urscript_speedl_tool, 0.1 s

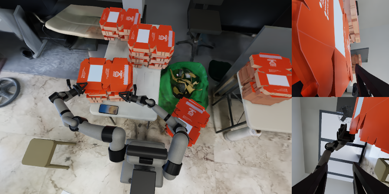R -175 982 462, -96 -13 26, -9 98 16, 41. L -451 997 547, 66 22 71, 32 -95 0, 48. Camera 1244, 2 91 41, 100 -2 0

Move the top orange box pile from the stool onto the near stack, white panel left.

speedl(in_tool([0.000, 0.000, 0.000, 0.00, 0.00, 0.00]), a=5) # right
rq_move(141) # right
speedl(in_tool([0.007, 0.004, -0.001, 0.00, 0.00, 0.00]), a=5) # left
rq_move(119) # left
